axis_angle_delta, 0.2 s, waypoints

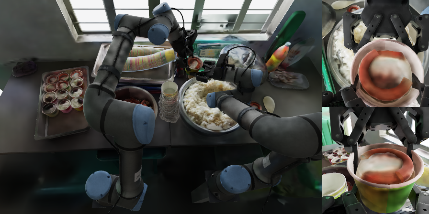R 527 -160 368, 47 84 -28, 87 -49 -1, 65. L 533 -147 389, -26 -52 -82, -90 44 0, 69. Camera -130 47 1081, 51 -3 -86, -4 -100 1

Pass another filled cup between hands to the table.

right position: 0.0 0.0 0.0; rotation: -0.61 0.74 0.30 0.3; gripper: 6.5
left position: 0.0 0.0 0.3; rotation: -0.59 0.01 -0.81 0.1; gripper: 6.9
